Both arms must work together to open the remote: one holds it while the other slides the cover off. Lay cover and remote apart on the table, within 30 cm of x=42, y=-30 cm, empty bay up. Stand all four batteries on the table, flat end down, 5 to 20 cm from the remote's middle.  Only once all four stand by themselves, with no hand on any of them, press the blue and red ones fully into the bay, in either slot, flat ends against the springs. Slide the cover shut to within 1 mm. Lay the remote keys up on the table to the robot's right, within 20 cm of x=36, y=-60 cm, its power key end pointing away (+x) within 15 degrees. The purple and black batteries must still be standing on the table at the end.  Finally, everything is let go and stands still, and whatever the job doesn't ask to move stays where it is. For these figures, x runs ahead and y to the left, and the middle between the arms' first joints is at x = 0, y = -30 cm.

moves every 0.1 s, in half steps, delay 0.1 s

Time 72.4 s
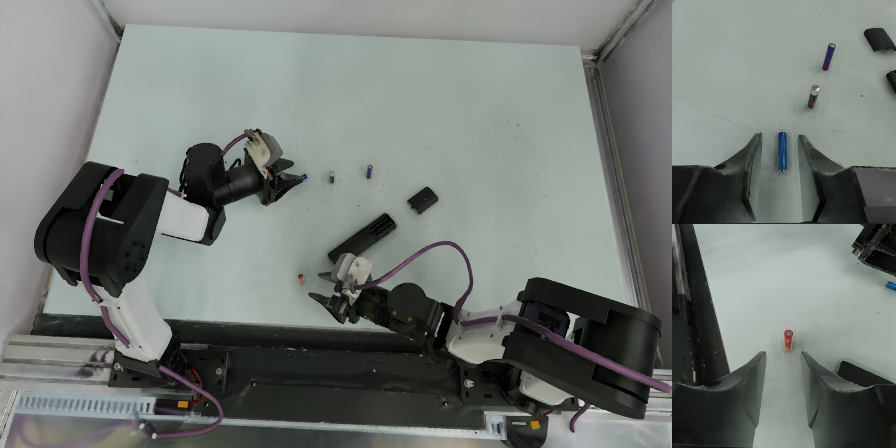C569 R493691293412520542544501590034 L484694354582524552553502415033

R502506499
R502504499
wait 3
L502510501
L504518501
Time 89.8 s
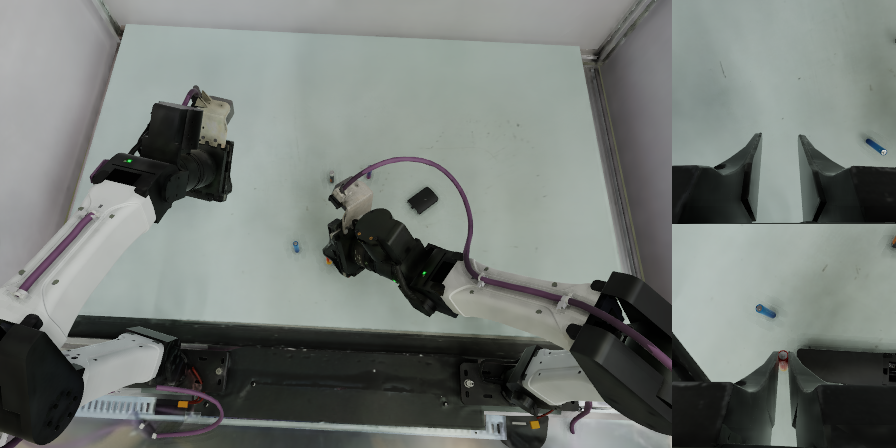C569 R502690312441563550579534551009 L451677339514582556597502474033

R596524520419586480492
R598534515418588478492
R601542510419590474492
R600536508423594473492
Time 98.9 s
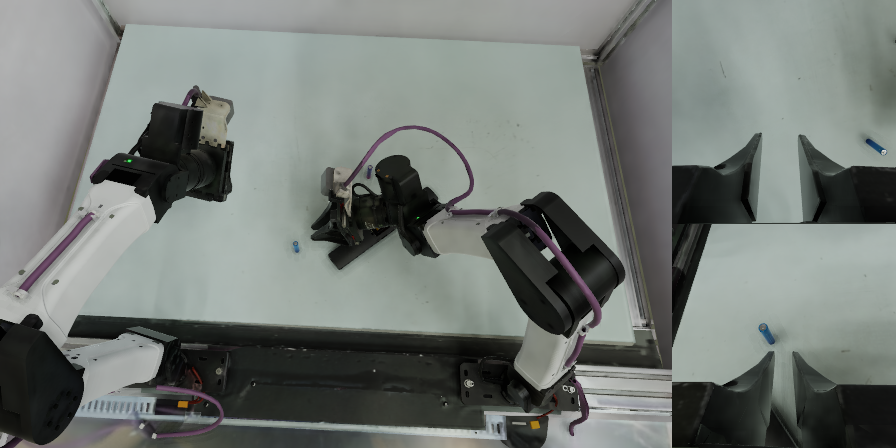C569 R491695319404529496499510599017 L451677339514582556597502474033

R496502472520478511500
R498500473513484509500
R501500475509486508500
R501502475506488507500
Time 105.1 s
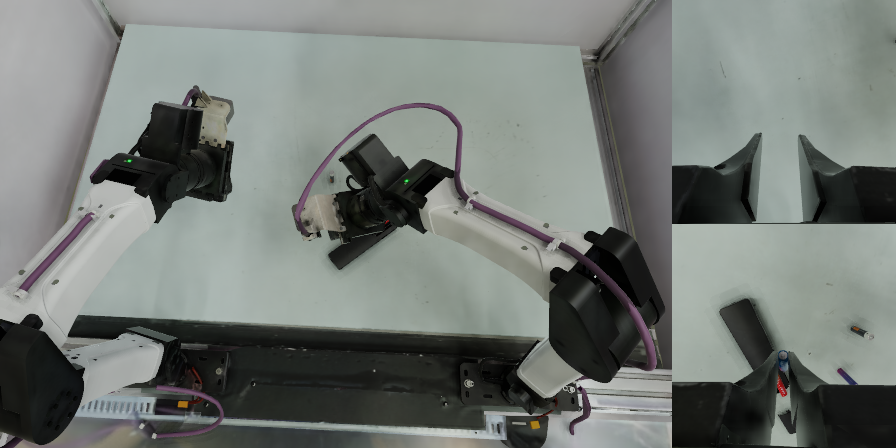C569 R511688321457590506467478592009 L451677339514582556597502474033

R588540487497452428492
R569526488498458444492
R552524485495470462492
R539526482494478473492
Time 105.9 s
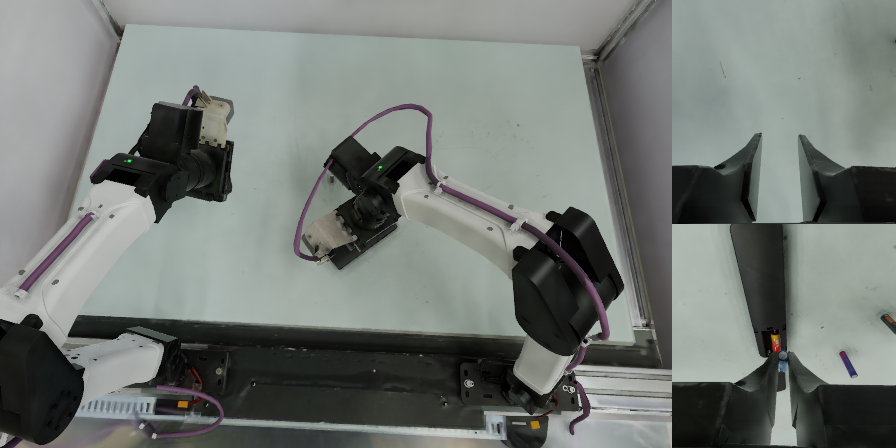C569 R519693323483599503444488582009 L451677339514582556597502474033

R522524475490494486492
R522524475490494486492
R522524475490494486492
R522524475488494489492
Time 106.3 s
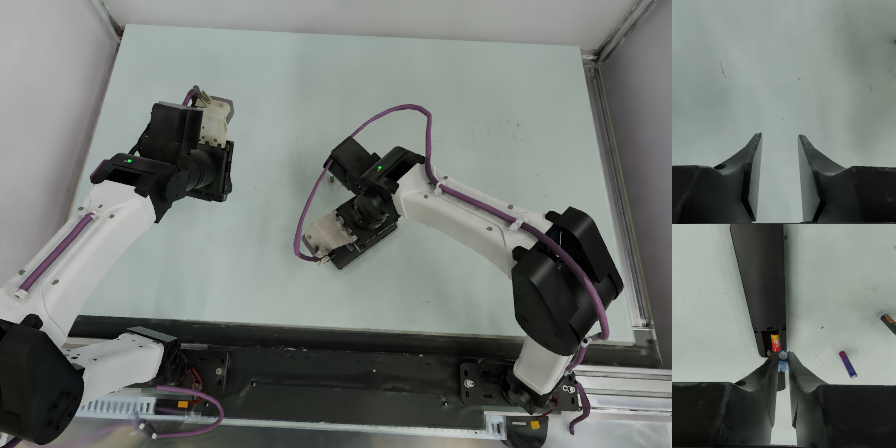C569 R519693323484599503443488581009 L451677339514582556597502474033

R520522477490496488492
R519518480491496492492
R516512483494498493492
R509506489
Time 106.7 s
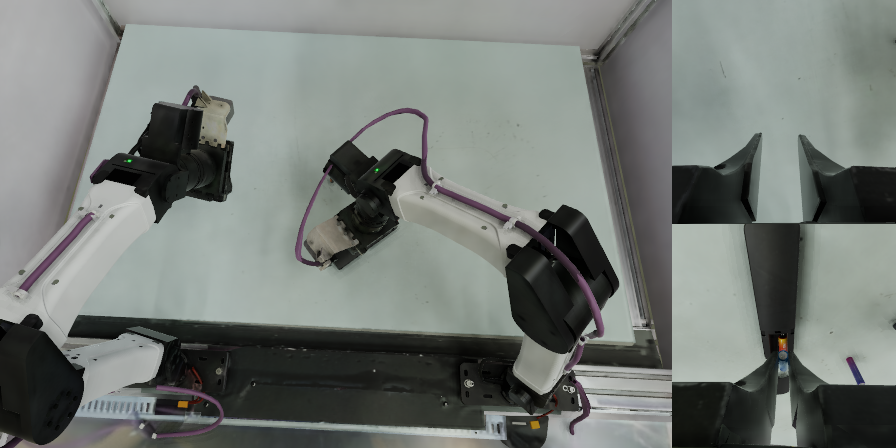C569 R521696321487599499441493580009 L451677339514582556597502474033

R503500497
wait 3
R502502501498502501492
R505508503496504499492
R505514503496504499492
R502518501493504498492
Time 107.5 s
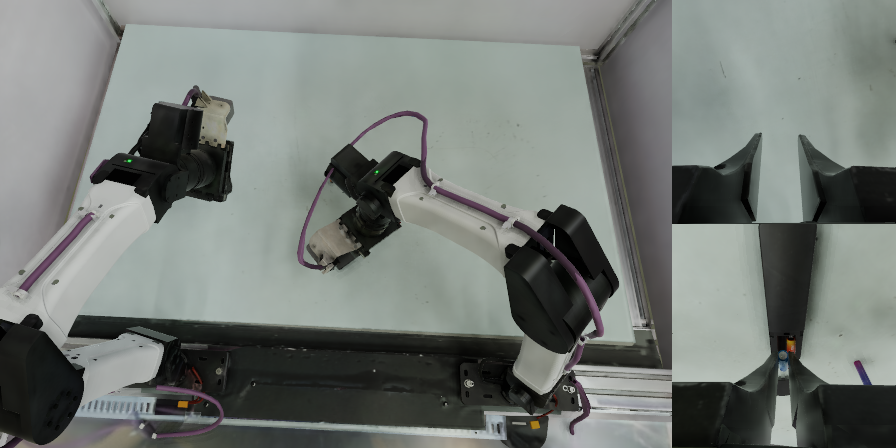C569 R522697320489599498441495580009 L451677339514582556597502474033

R501520502493502498492
R499520502493502498492
R497512505
R495508506
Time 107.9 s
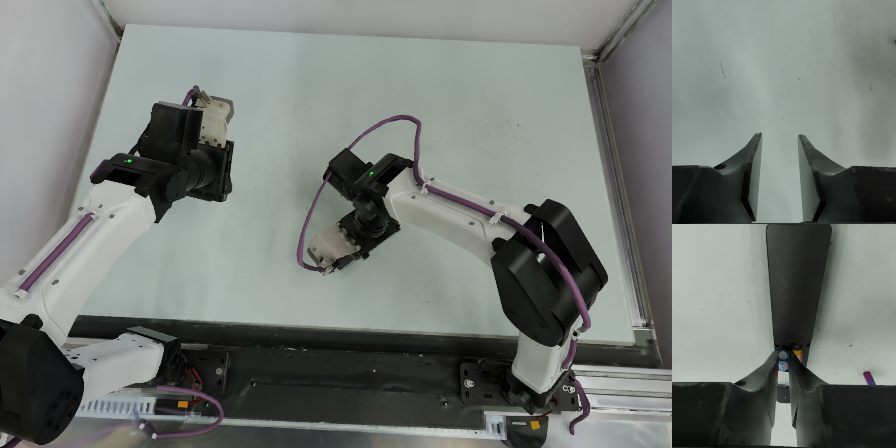C569 R523700320492600495441499580009 L451677339514582556597502474033

R495512506496502501492
R495514506
R495512506
R495512506
R495512506
R495512506
R497512503
R495502504
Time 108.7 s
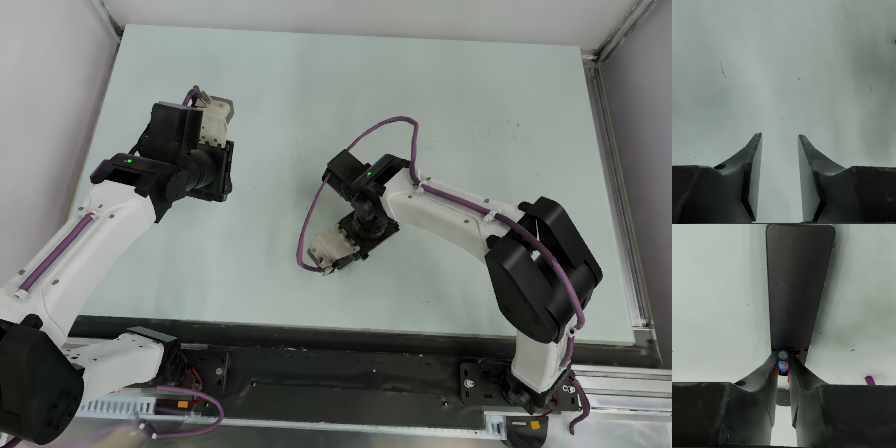C569 R523703320494600493440501580009 L451677339514582556597502474033

R493494506
R493494506
R493494506
R493494506
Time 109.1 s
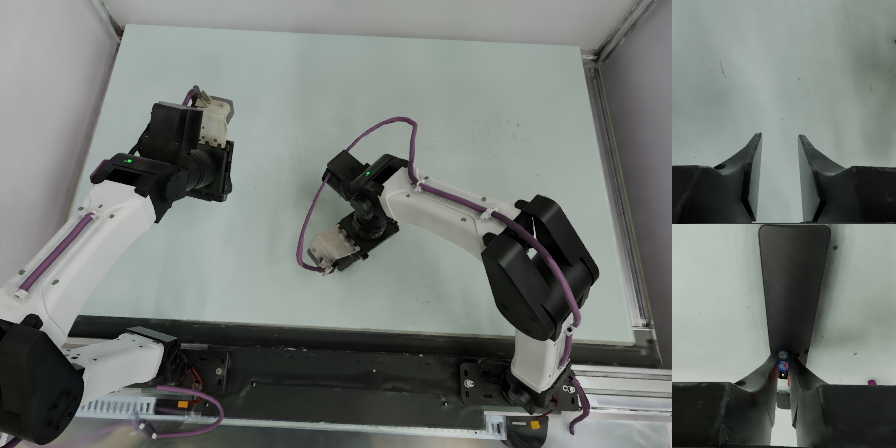C569 R523703320493599493441501580009 L451677339514582556597502474033

R495496506
R495496504
R497496505
R499496504
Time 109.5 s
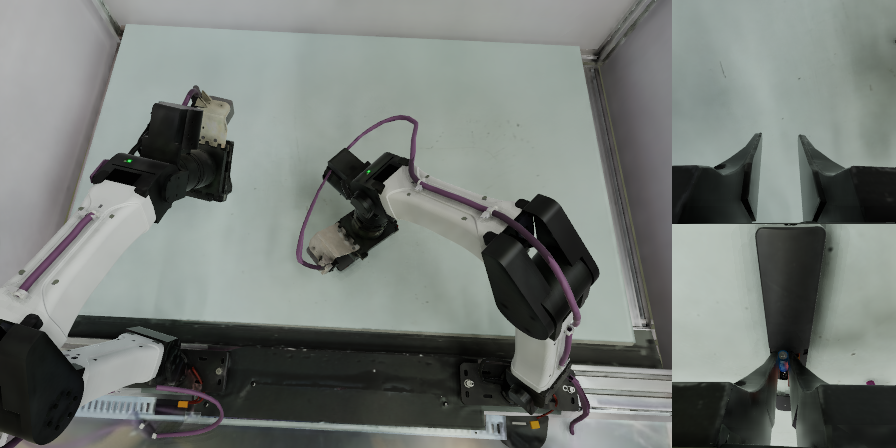C569 R522702320491599492441501581009 L451677339514582556597502474033

R499496504
hold
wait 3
R501498502502500499514 L500500500500500500528
R501498502502500499508 L500500500500500500528
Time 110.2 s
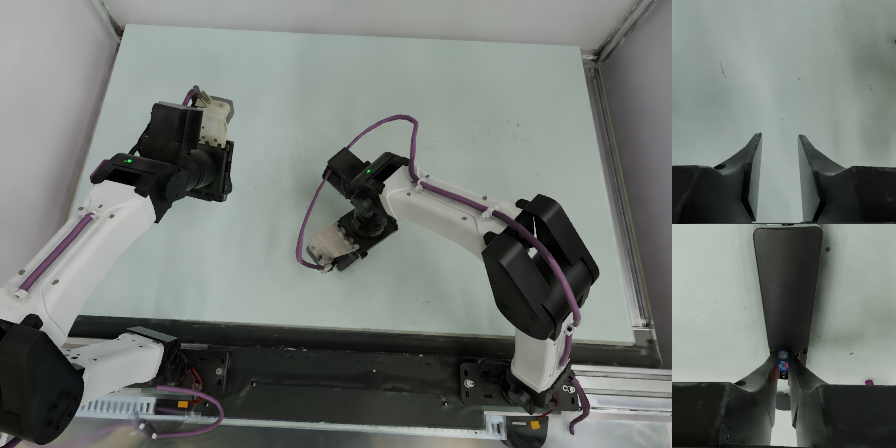C569 R522702320491599493441501581009 L451677339514582556597502474041

R501498502502500499506 L500500500500500500520
hold
hold
hold
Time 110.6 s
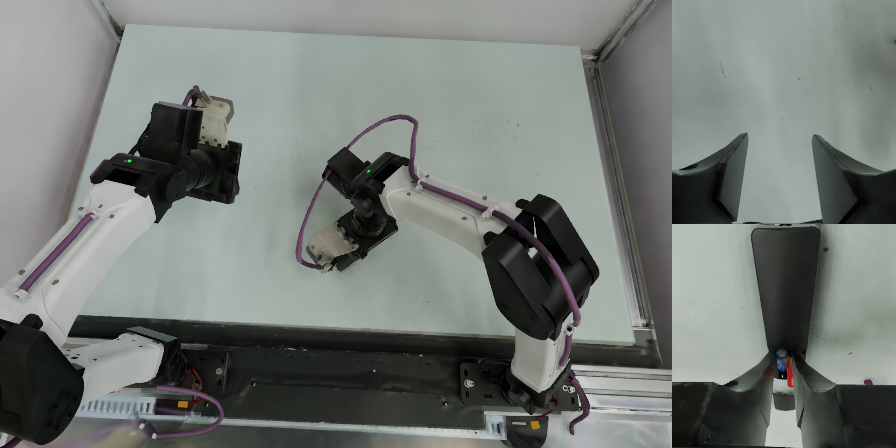C569 R522702320491599493441500581016 L451677339514582556597502474061

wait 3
R500490500502500501500
R499482498503500503500
R499474498506502505500
R499464498508502506500
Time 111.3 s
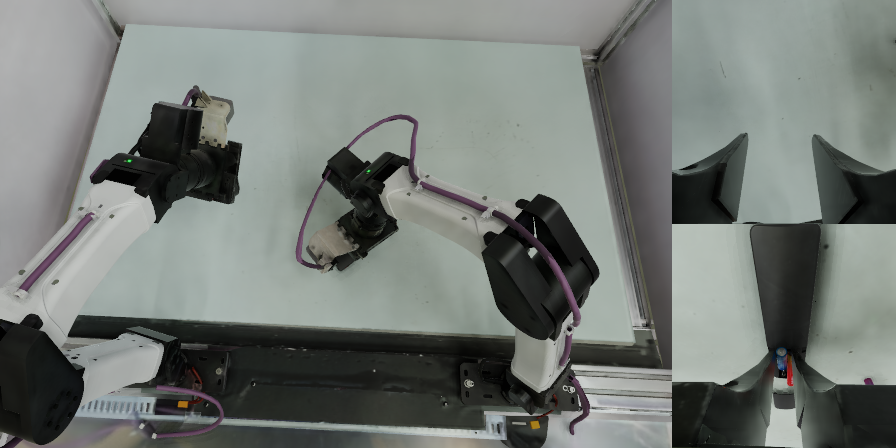C569 R522702320491599494441500581016 L451677339514582556597502474061

R504458501507526504500
R509458503505548503500
R514472506499574498500
R515480510495590497500
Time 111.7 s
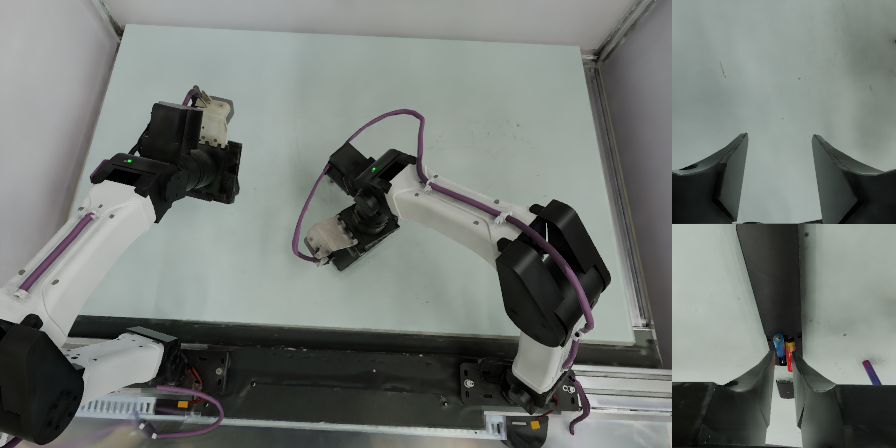C569 R522697321489599499455496589016 L451677339514582556597502474061

R518488511493602496500
R523502508489606493500
R524516503487608491500 L544500495512514497500
R525518501485608492500 L588500488525526493500
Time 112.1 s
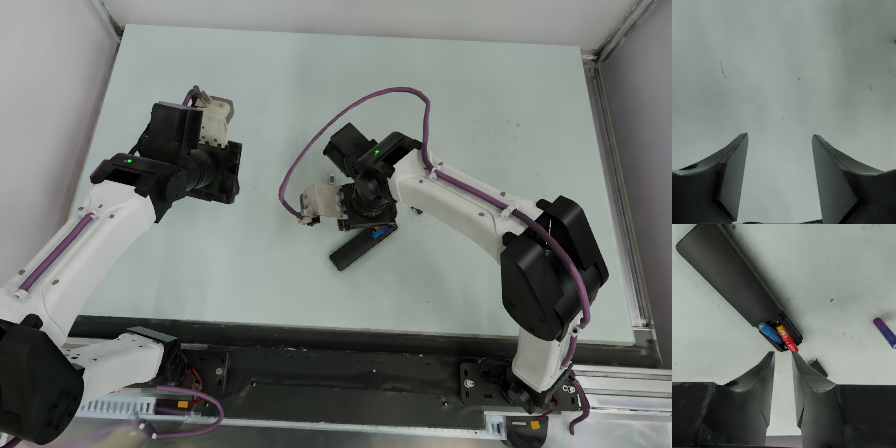C569 R523694325489599504501496600016 L451677339514582556597502474061

R521514502488606493500 L641508469538542487500
R518510503490602495500 L674504453546552480500
R513510502490590495500 L677500450550550473500
R510512499492580494500 L673496451549546467500
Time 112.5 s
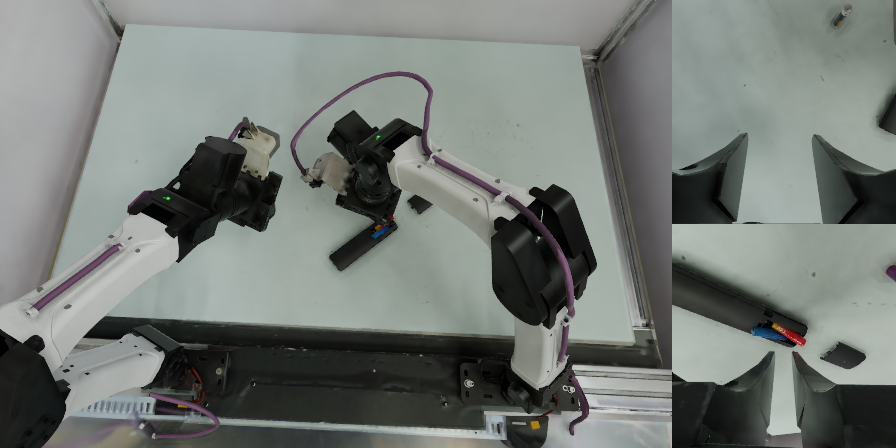C569 R525694327492600506547498588016 L475683328535573558585501447061

R510512497492564494500 L659504451542542467500
R509512495493550496500 L650508449536538466500
R509510495494534495500 L626518454526532474500
R508510498494520495500 L606528458519528480500
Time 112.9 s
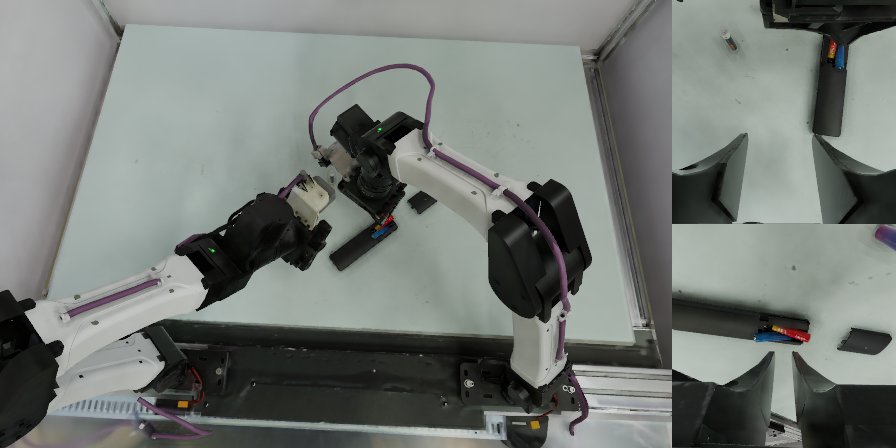C569 R525694327494600506568500573016 L497689316558560555568501427061

R508510498496510495500 L574524470513520486500
R508510498496506495500 L553522476508514491500
R508512498496504495500 L532508488507508494500
R508512498496502495500 L520500496507504494500
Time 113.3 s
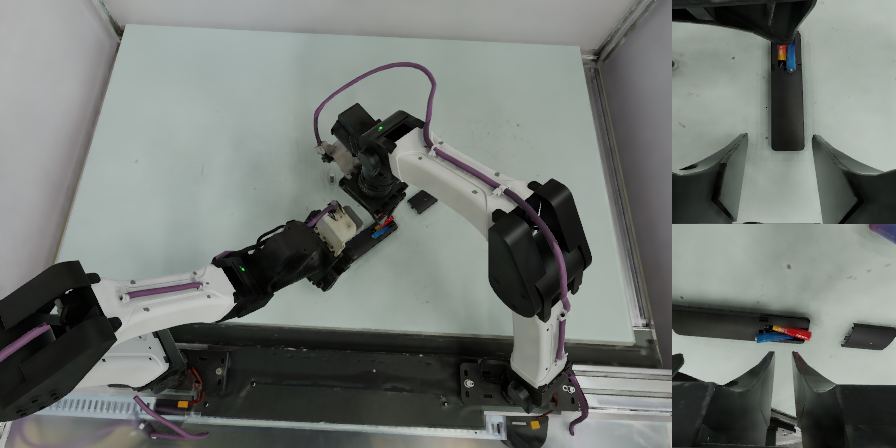C569 R525694326494600506571500570016 L506695311565558549560501420061

R508510498496502495500 L511494501507500494500
R506508498 L506494500505500494500
L503500497
L501502498
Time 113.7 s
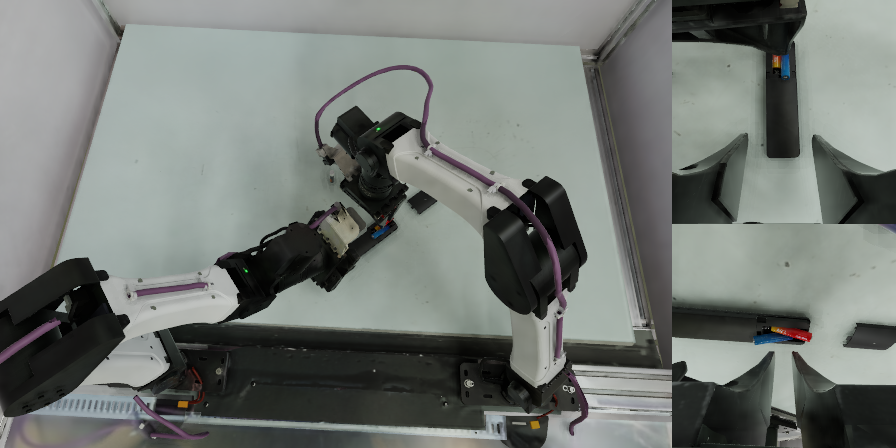C569 R526696326497600504572500569016 L507694312566555550560501420061

L501502498
hold
hold
hold
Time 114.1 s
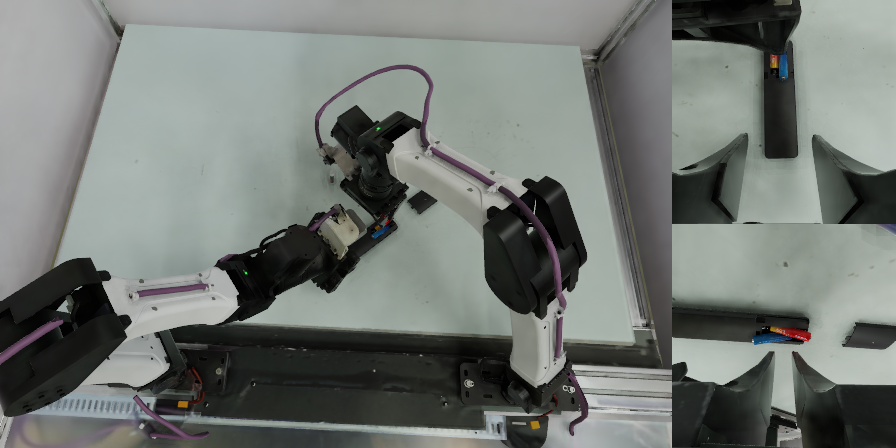C569 R526696326497600504572499569016 L508694311567554550560501420061

hold
hold
hold
R501504498498498501540 L499506496501498502500
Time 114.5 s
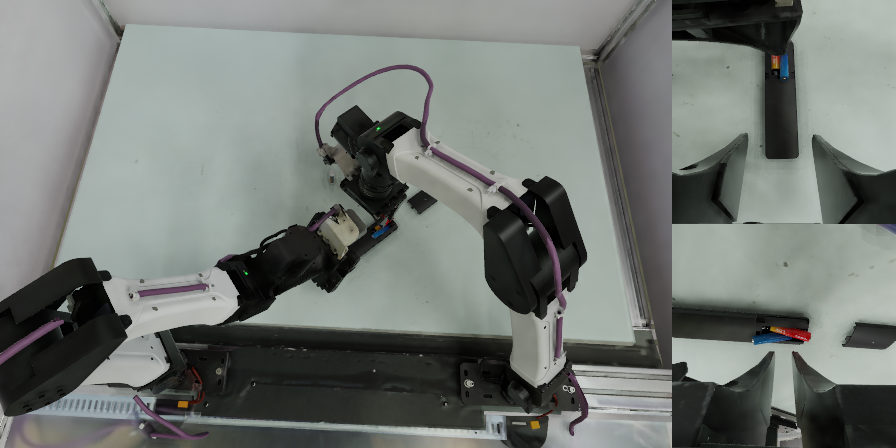C569 R526696326497600504572499569016 L508694312567554551560501420061

R503510497498496499540 L499512496499494502500
R503510497498496499540 L499510496
R503510495498496499530 L498506501
R501518496495496497525 L499506502
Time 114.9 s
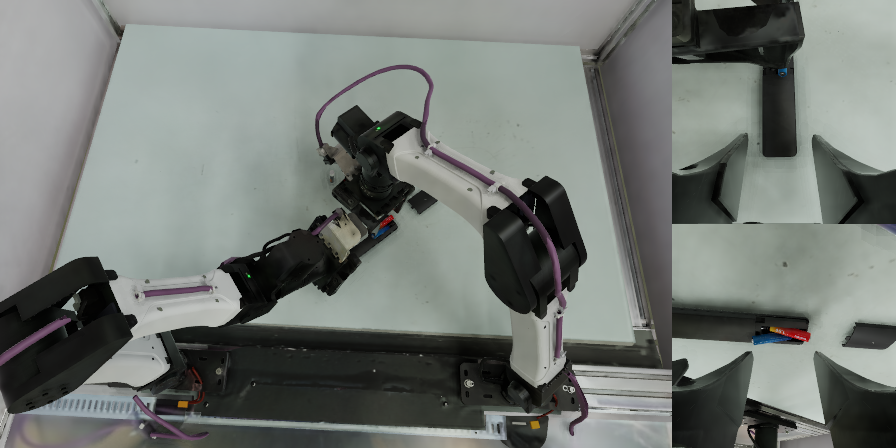C569 R526696326497600504572499569072 L507696311565556552561502421061

R501524496493496498512 L501512502
R501532498493496496500 L500518500
R501532498493498496500 L500518500
R500520500 L502508501
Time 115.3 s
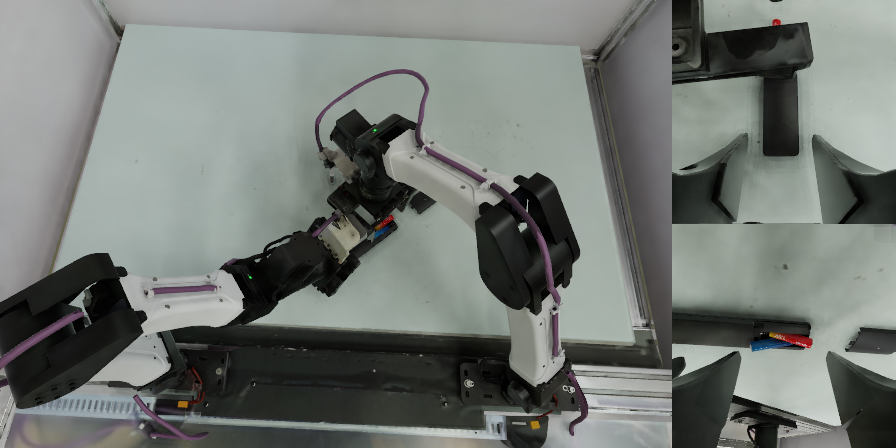C569 R527700325499600501572500569084 L507699311564557552561502421061

R496510501 L505506503
R497502503 L507506504
R497500503 L505508503
L502510501
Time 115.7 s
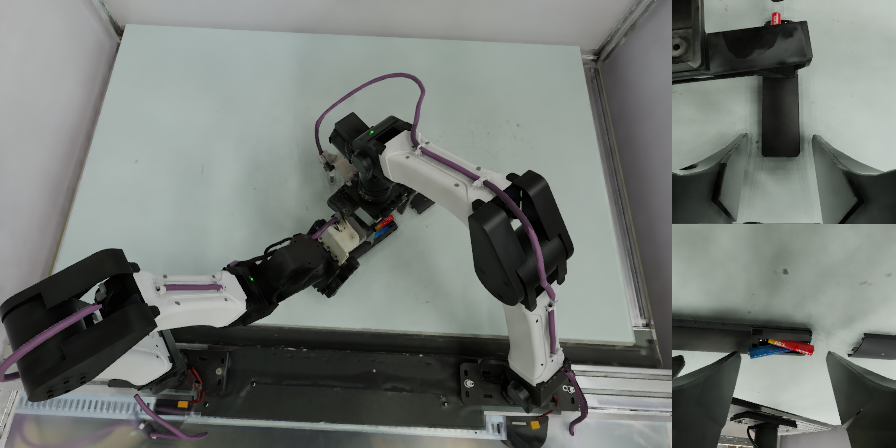C569 R527701326500600500572500569084 L507701311564556552561502421061

L502508501
L505506503
L505502503
L505498503
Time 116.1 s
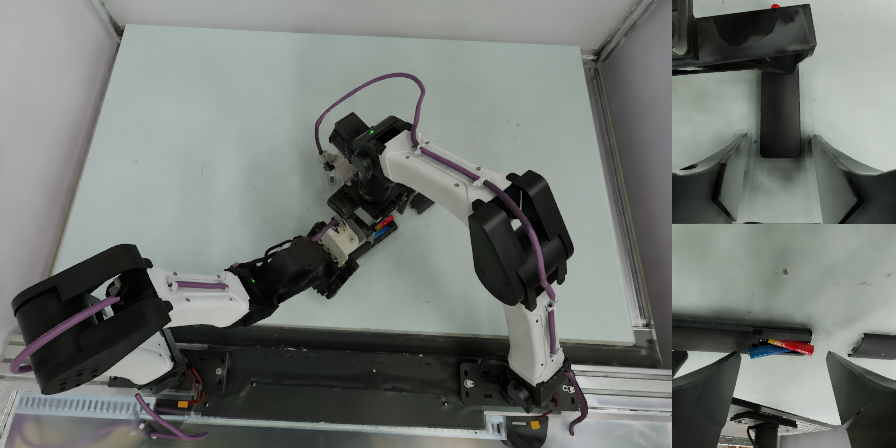C569 R527701326500600500572500569084 L507703311565556552561502421061

hold
hold
R499502502500498500460 L500498500499500498460
R498502501500498500460 L500498500499500498460
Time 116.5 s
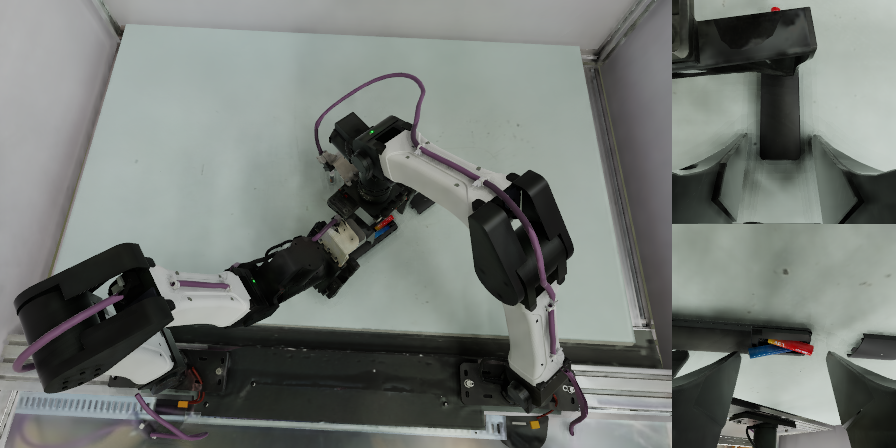C569 R527701326500600500572500570072 L507703311565555552562502421050

R498502501500500500467 L500498500499500498460
R500500500500500500493 L500500500499500498463
R500500500500500500495 L500500500499500498462
L502498499499500498462
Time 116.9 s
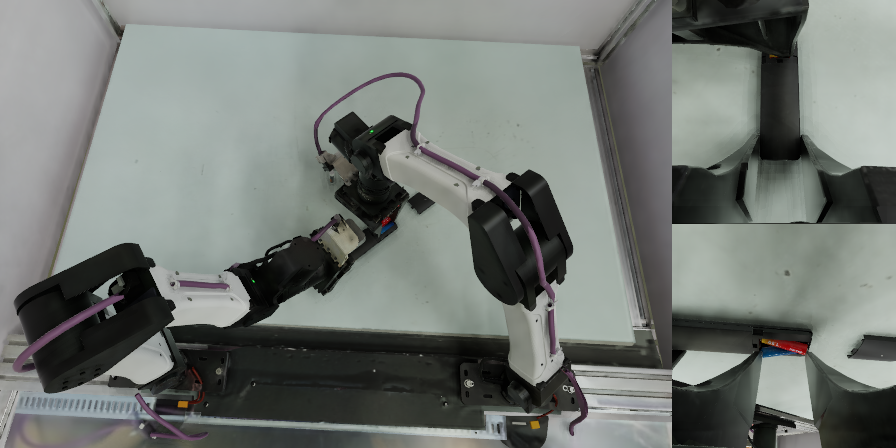C569 R526701326499600500571501570042 L507703311565555552562502421038

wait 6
R501508498498496499500
R499516498497494497500
R499522498495492497500
R499526498494490495500
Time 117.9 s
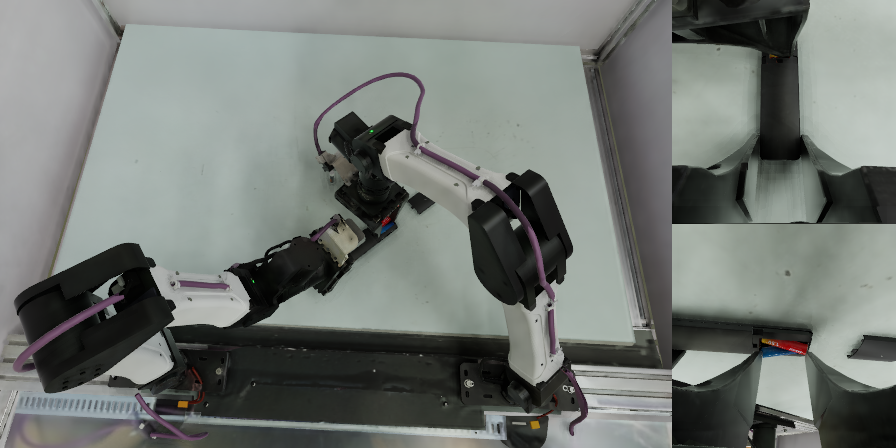C569 R526701326500600499571501571042 L507703311565555552562501422038

R501526498494492495500
R501530498494490495500
R499534498494490495500
R499534498494490495507
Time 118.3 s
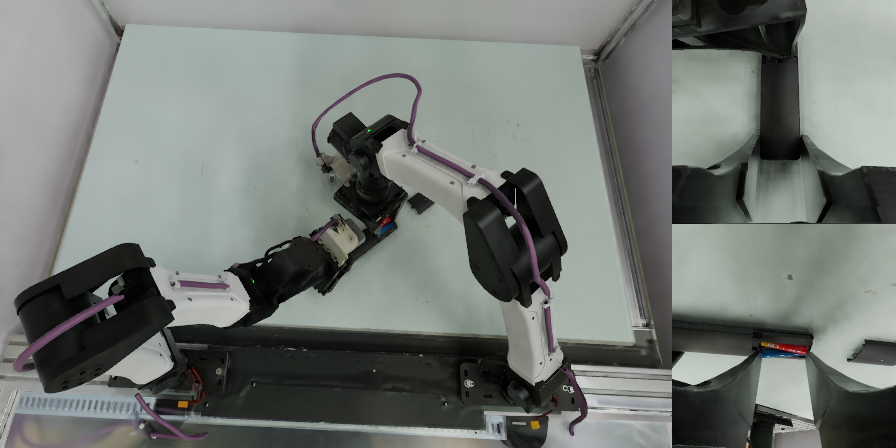C569 R526703326500600497569502572043 L507703311565555552562501422038

R499530498496490495500
R499528498497492497500
R499528498499492496500
R499528498499492496500
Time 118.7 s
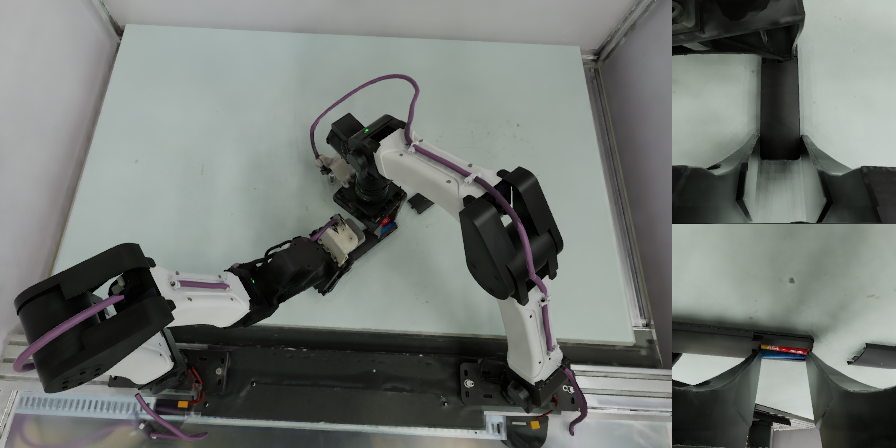C569 R526703326501600496569502573043 L507703311565555552562501422038

R499528498499492496500
R499528498499494496500
R499528498499494496500
R499528498499494496500
R499528498499494496500
R499528498499494496500
R499528498499494496500
R499528498499494496500
R499528498499494496500
R499518498499494498514
R500508500502494499511
R502504499504494501508
R499498496
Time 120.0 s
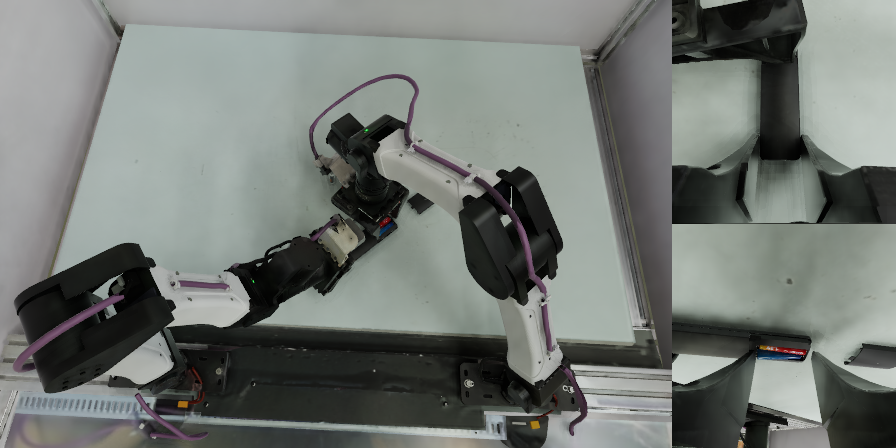C569 R527703326502600497567501574055 L507703311565555552562501422038

R499492496505496503500
R499486496506498505500
R498478494508498506500
R498472494508498506500
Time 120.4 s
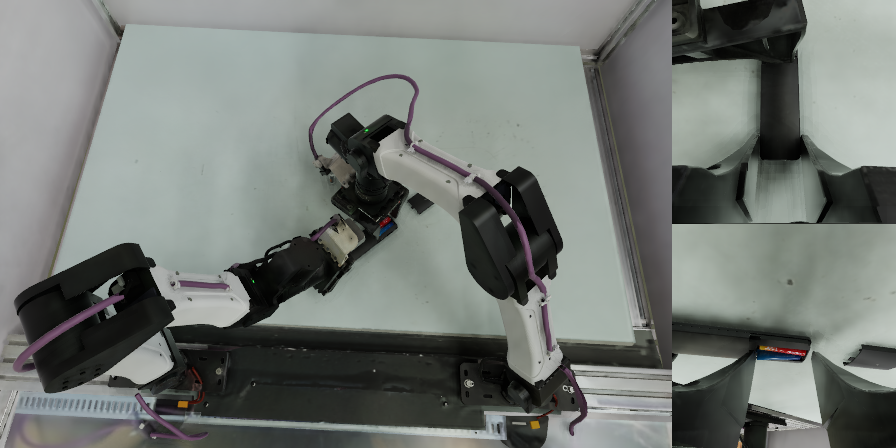C569 R527703326501600497567501574055 L507703311565555552562501422038

R499472496508498506500
R498472494507498504500
R500474494506498505500
R500476494506498505500
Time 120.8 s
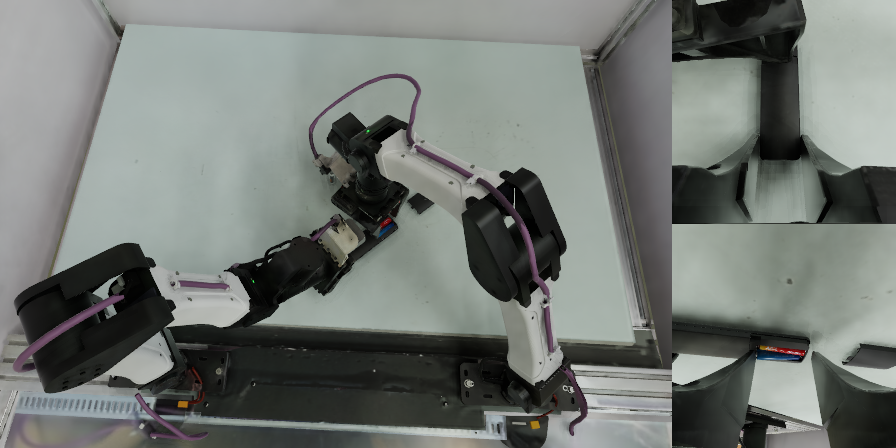C569 R526702327500600499567501575055 L507703311566555552562501421038

R500476492506498505500
R500478492
R498478494
R497486497
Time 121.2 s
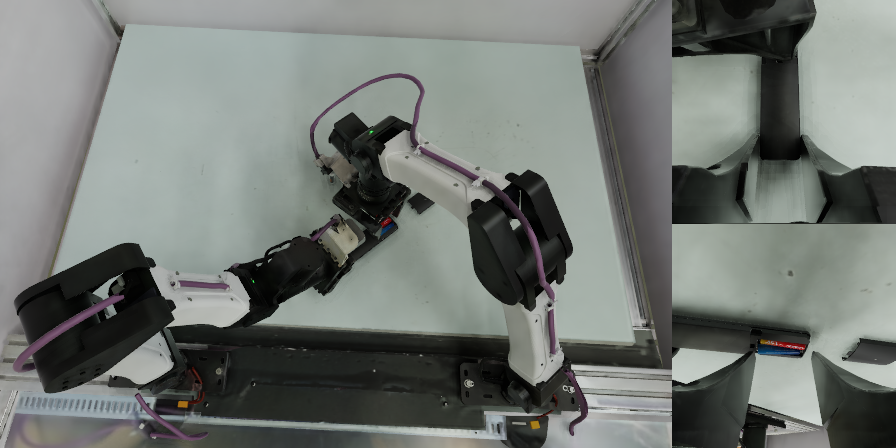C569 R527700326499600501566500575055 L507703311566555552562501421038

R497498497
R501506496
R501508498
R500506500
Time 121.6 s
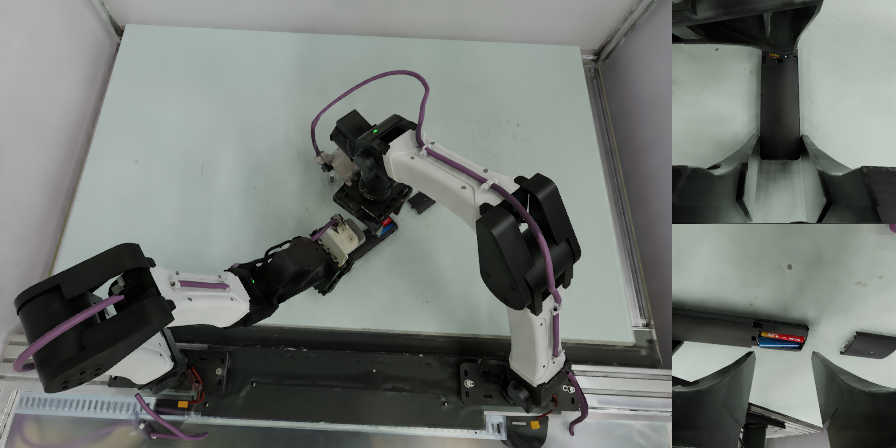C569 R527699326498600502566500575055 L507703311566555552562501421038

R500504500
R500504500
R500504500
R500504500
R500504500
R500504500
R498508501498492499474
R498510501497484497474
R498510501497486497482
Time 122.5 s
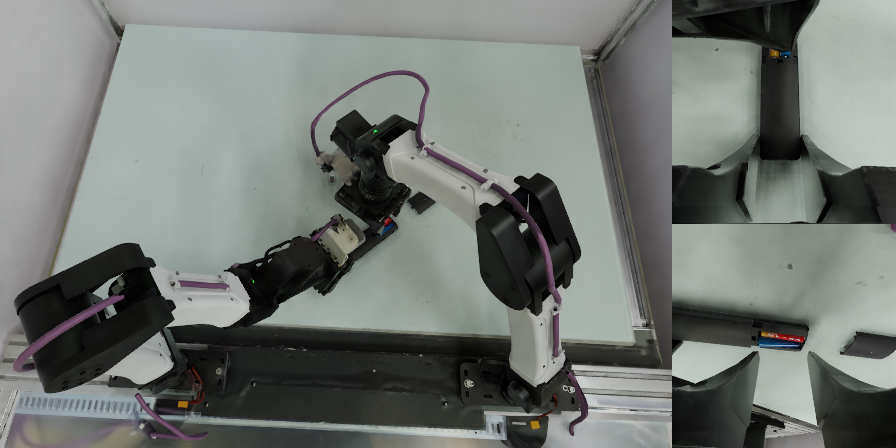C569 R527699326498600502565500576030 L507703311566555552562501421038

R498510501497490497500
R496512501497494497500
R496516501
R494520502497498497500
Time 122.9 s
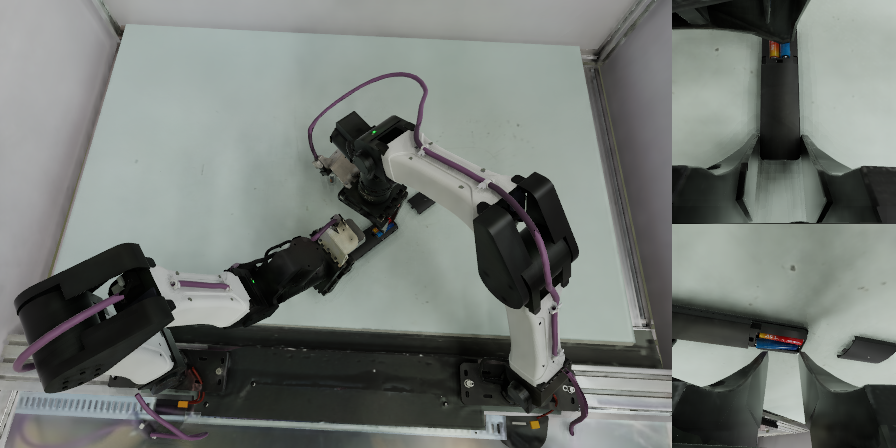C569 R527700326499600501562500578029 L507703311566555552562501421038

R494522502495498497500
R494522502495498497500
R492522502495498497500
R493522504
